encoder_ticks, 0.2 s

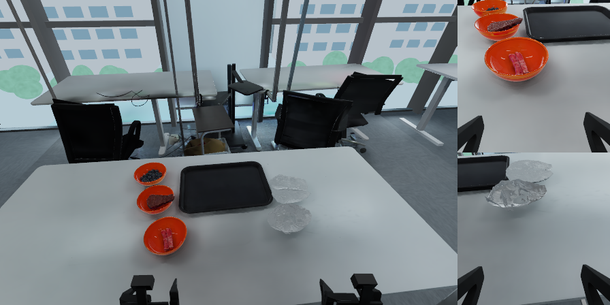R joints 31 -3 -2 126 -5 -27 0, 441 -235 138, 92 1 -38, 0 -100 -3, 89. L joints -32 3 3 -125 4 25 0, 440 248 137, 93 1 -37, 1 -100 1, 89. Torso joints -243. Base. Camera 154 58 774, 81 0 -58, 0 -100 0
2405,2013,2028,3478,1991,1742,2044,89,1687,2077,2084,621,2098,2337,2051,89,-243,0,0,2048

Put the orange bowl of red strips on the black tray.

2405,2013,2028,3478,1991,1742,2044,89,1687,2077,2084,621,2098,2337,2051,89,-243,10,-2,2044
